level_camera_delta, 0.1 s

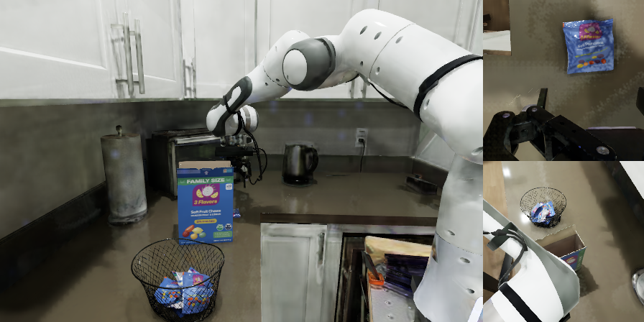R -33 351 1032, 2 100 -3, -100 2 -1, 88. Camera 447, 0 23 97, 100 0 0

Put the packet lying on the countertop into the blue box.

R486532478478498501499
